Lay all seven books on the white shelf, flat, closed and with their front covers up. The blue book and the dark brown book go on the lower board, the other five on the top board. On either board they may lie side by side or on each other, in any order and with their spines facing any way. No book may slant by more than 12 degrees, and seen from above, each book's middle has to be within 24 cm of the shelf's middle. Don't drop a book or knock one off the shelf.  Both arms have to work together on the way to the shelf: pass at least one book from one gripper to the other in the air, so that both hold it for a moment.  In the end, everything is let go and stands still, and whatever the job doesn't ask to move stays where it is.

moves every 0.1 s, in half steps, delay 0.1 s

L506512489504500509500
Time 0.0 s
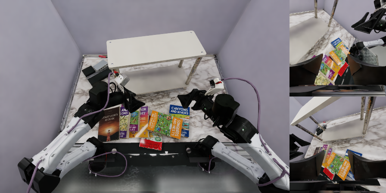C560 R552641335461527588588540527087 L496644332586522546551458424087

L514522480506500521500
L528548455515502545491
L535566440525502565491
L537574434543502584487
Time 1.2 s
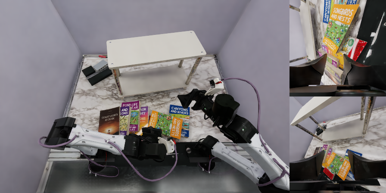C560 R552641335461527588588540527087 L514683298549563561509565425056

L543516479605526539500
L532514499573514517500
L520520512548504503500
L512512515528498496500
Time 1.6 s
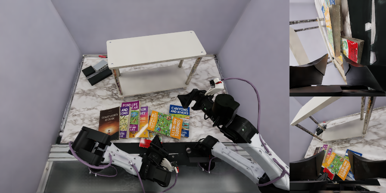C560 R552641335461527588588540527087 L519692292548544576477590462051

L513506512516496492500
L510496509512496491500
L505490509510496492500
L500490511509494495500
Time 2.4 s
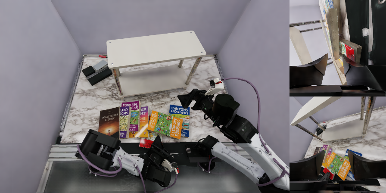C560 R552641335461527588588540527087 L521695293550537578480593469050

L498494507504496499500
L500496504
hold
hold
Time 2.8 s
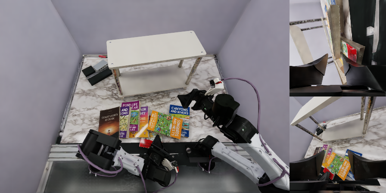C560 R552641335461527588588540527087 L521694294548535580481594471050

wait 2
L503502503502500499500
L507506506
L513514516503500497500
L516522524505500496500
L518520530
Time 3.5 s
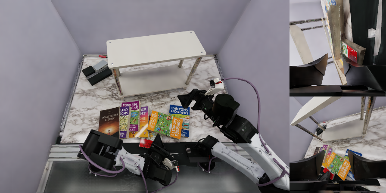C560 R552641335461527588588540527087 L522695295548534581482594472050

L518516530
L523506527
L527502526
L526504524499506498500
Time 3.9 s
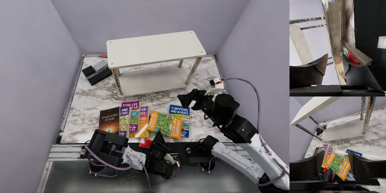C560 R552641335461527588588540527087 L524697301546531583483595474050

L526508524498508501500
L526510518498510501493
L525510514497510499493
L520506507499510498482
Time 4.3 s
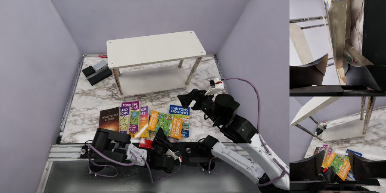C560 R552641335461527588588540527087 L526697306545529584484596476047

L518502502500510496486
L515500499502508495477
L511500496502508495485
L509498496504508494480
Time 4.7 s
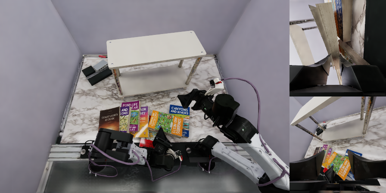C560 R552641335461527588588540527087 L527697307546527584484596478025

L507494497505506492484
L507490497508506493479
L507486495510504492479
L507472495510504492479
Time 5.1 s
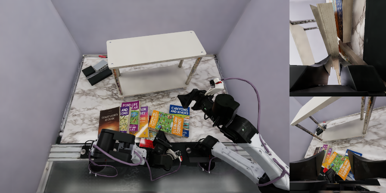C560 R552641335461527588588540527087 L528697307548524584486597480022

L507458495510504492490
L507430497507504491490
L508406499505504492490
L510378503502502489490
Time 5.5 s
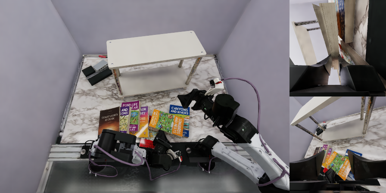C560 R552641335461527588588540527087 L528695307549521585485598484021

L510360505502502489490
L513376506500502489490
L517396504501502491490
L515430501500502494490
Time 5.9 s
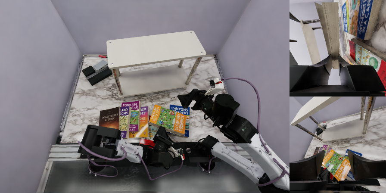C560 R552641335461527588588540527087 L528680308549519585487598485020

L515452499500504494490
L514460497499504492490
L516458496498504488490
L516456496496504484490
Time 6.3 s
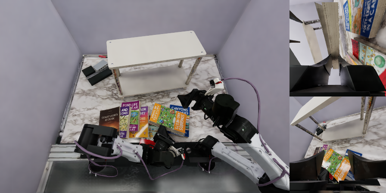C560 R552641335461527588588540527087 L527678309548520585483598486020

L518456497498504484490
L518456497497502482490
L516466496496502484490
L510480498498502488490
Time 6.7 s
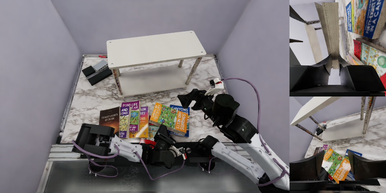C560 R552641335461527588588540527087 L529674309549519585486598486020

L504494499498502494490
hold
L500506500
L498506501
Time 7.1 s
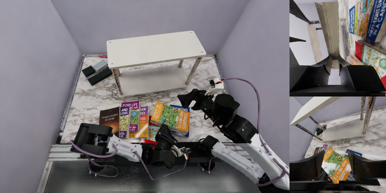C560 R552641335461527588588540527087 L530672308551518584490598485020

L498506501
L498506501
L498506501
L498506501
L498506501
L498506501
L497506499
L497506499
L497506499
L497506499
L497506499
L497506499
L479494506501496502490
L461482511501494502490
L419452523501486502490
L383420535500480500490
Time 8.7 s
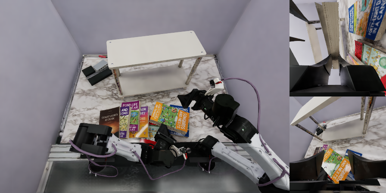C560 R552641335461527588588540527087 L528672309550519584488598485020

L368390542499474498490
L364382546501468502490
L384378545502466510490
L406372540502468516490
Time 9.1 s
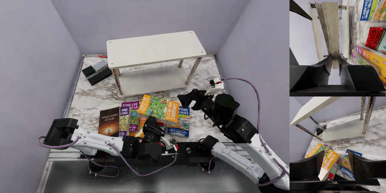C560 R552641335461527588588540527087 L511655314544518588497598482020

L429348538502470516490
L433336537503470514490
L430332540504470516490
L425336544504468516490
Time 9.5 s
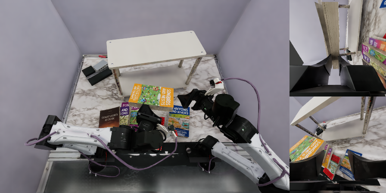C560 R552641335461527588588540527087 L503633320534520592499598479020

L426352563503464520490
L431370578502462523490
L436400600501462525490
L443418612499466526490
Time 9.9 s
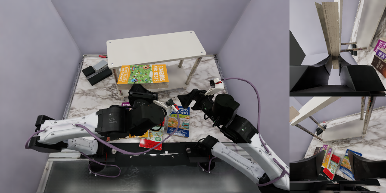C560 R552641335461527588588540527087 L494607331518519596506598480020

L454452619496478523490
L466476623497488520490
L479496624497498514490
L490500628499504509490
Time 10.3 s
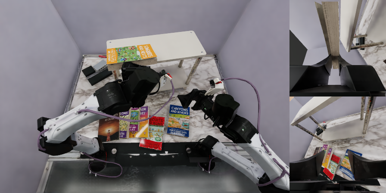C560 R552641335461527588588540527087 L484600350498521598502598479020

L497506632500508504490
L503512636500510504490
L510520625501510502490
L511520612502512499490
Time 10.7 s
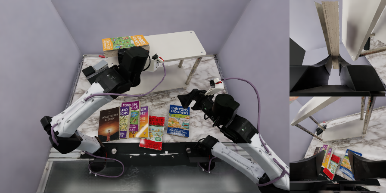C560 R552641335461527588588540527087 L477603370493523597499597476020

L517528573505512496490
L518538542509512495490
L520538518508510493504
L517530506506510493500
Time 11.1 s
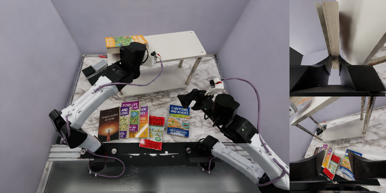C560 R552641335461527588588540527087 L478612382494524597499597476020

L511518502495508498514
L510516503485508499506
L510514503477508500515
L508510503472506500507
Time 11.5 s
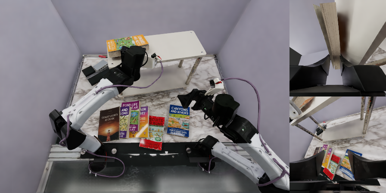C560 R552641335461527588588540527087 L478614382496526597500597474029

L507510502470504499511
L507520497466504500500
L506528493464504501507
L505530490462504502500
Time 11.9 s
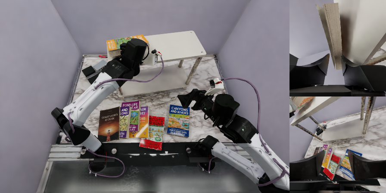C560 R552641335461527588588540527087 L479612382497534594502594466041

L504530477469504503500
L503528464474504504500
L501526448480504503500
L502516439486504503500
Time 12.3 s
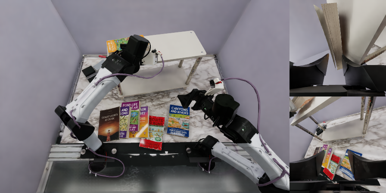C560 R552641335461527588588540527087 L478614381496544590501590456045

L505498425492504501500
L501484414
L494480423
L490488435494496502500
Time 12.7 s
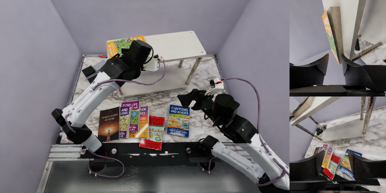C560 R552641335461527588588540527087 L481613372500546589501589454045

L489502459493494505500
L490506474493496505500
L489504483493496505500
L490502485495498504500
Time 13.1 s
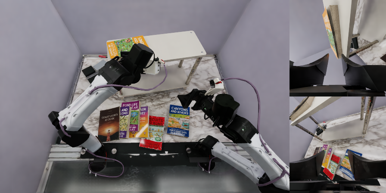C560 R552641335461527588588540527087 L481612367499546589501589454045

L492502486495498504500
L493502488495500504500
L496500489
L496500491
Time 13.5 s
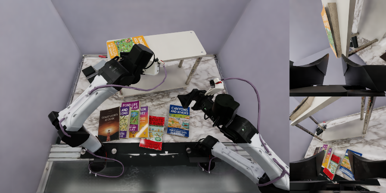C560 R552641335461527588588540527087 L480612366498547588500588453045

L498500494
hold
hold
hold
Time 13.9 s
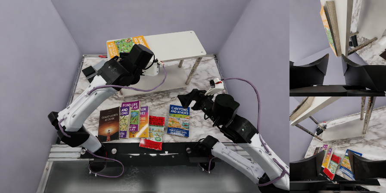C560 R552641335461527588588540527087 L480612365497548588499588452045

hold
R486504491506490487500 L491506487
R469508480510478477500 L482514470
R437520460524454450494 L458534435499498498500
R413530448535438429494 L441552409
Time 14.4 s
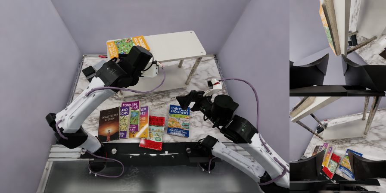C560 R549641333456528585587535534086 L478613362498548587499587452045

R399538445549428415492 L424572397496484489500
R397536450560424410500 L415584398493472481500
R398536462570424415493 L405608408482448470505
R396530469577420423495 L397636411471432464505
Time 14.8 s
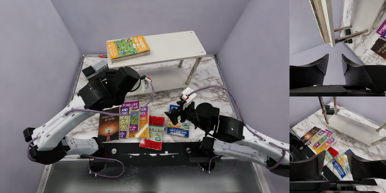C560 R532650321436536567570492571078 L466621346498549587509587451045

R389530474583414432492 L392654415464416456508
R381530475586408439495 L389660412461406449505
R372528474588400449493 L390656414462396442507
R363528473588394455500 L399652415463392437500
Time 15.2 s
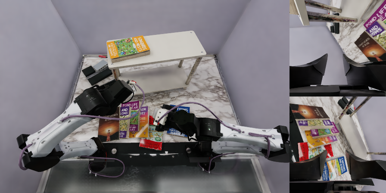C560 R516661317427546551523446581069 L450639334479563575545574451054

R356532476591388465493 L413646420466390434507
R351532476592384471495 L426644426468388433505
R355532481589386481492 L441640435470386432507
R363528484584392489495 L456634446473386431500
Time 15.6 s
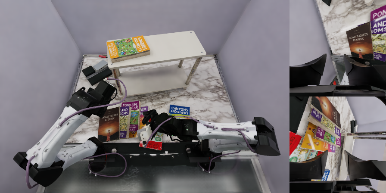C560 R498673314420553528467422553061 L432657323464579549586549484062

R389512491568412499500 L469626463479384429507
R410494490554430507500 L477620474483382429500
R433470492536452516500 L487612488488380430507
R449460496523470521500 L492610497490378431500
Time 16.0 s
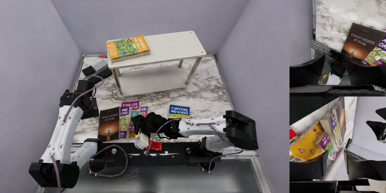C560 R486685313419558509443419513058 L422674316468593519589522541069

R461464500514484520500 L498602507491372433507
R470476501508490516500 L501596515493368432500
R479488502505494513500 L507592519494378440506
R485500499502494510500 L513590516496390446500
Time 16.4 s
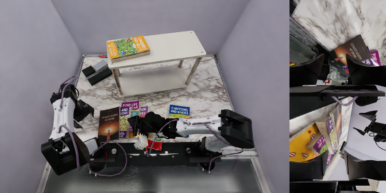C560 R482684312416553507447416502058 L417687316489599500547505588077

R489506498501496508500 L520590512497422458500
R491512499500496506500 L520588507499448468500
R491510499500496506500 L521576505500472478500
R491504499500496506500 L520562501501486485500
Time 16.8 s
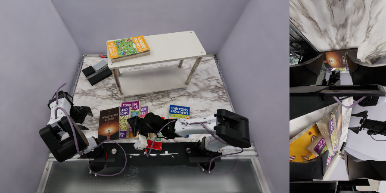C560 R481686312415553506447415502058 L417699318505600498511502599079

R493496498501496508500 L516540498499492487500
R493492498498496507500 L517528494499496487500
R493490498498496507500 L519520488497496486500
R494490500498498507500 L523518482494498485500
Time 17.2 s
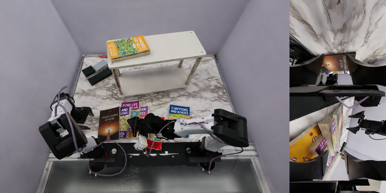C560 R481687312415552506448415501058 L416703320504600501507499600079

R494490500500498506500 L524518480492498486500
R494492500 L524518480492498486500
R496494500 L523516481492498486500
L515510488496498491500
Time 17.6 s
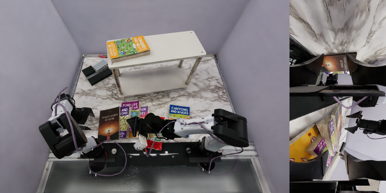C560 R480686312414550506450414501058 L418704319507600500507500600079

L508502493
L505500496
hold
hold
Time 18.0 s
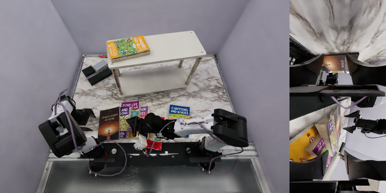C560 R480686312413549505451413501058 L419705318511599499506501600079

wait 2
R498506501 L502504499
R494510502 L504508499
R488520502499500498500 L508520499
R484524504 L511528502
R484516504 L519526505
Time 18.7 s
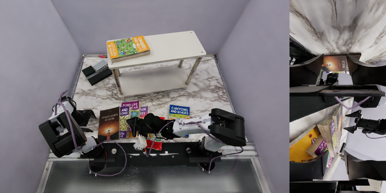C560 R480689312414551505449414501058 L420707316512599497505502600079

R484502504501498502500 L527520509
R484486504 L533510513
R486484503 L535504514504498505500
R486484503 L538500511503496503500
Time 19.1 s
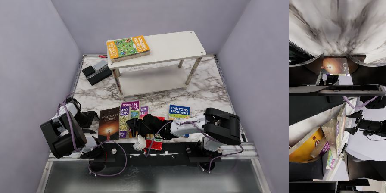C560 R479693312415553504447415501057 L425710316511599497506502600079

R488484502 L545500504
R488484502 L546500502
R488484502 L549500500
R488484502 L549498498
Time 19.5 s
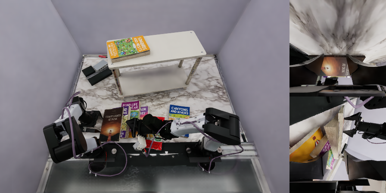C560 R479692312415552504448415501057 L431710317509600499506500600079

R491486504 L551494498
R494492502 L552490495
L555488494498496494500
L558486488495496493500
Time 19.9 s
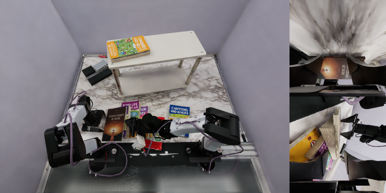C560 R477691313414551504449414501057 L436709318507600501507498600079

L559486486495494491500
L546490486493494492500
L534494487493494492500
R498496501500500500495 L523498487493496492500
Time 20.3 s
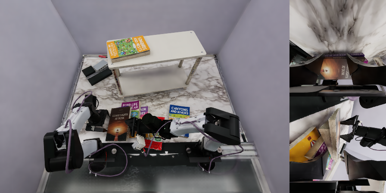C560 R477691313414551504449414500057 L442708318506600502506498600079

R497488499500500500495 L517498489493498492500
R494476500500500500487 L517498489495498493500
R493468498499500498490 L518498491495500493500
R484468498499500498478 L516498492495500493500
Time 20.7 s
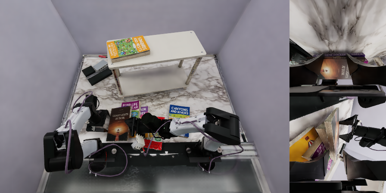C560 R476689313414551504449414500047 L442708318507600501504499600079

R480470497500500500485 L512498493495500493500
R478478498499500503486 L510498494498502494500
R472484500 L509498495498502494500
R480494499500502504490 L509498495498504494500
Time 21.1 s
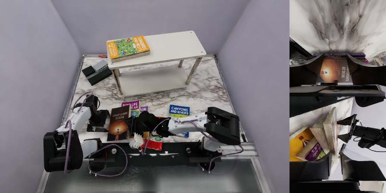C560 R474687314415552504448415501027 L443707317507600500503500600080

R489502498501502502492 L509498495498504494500
R496500495500502504484 L507500495
R499494496500502506489 L505500496
R499496496500502506485 L502500499
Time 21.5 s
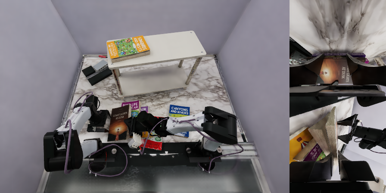C560 R473689314415553504447415501012 L444707317509600499503500600080

R500498496500502506491 L502498499
R496488495502502516492 L478486500
R494478496501502525492 L458474501
R500458496501502536492 L437460503
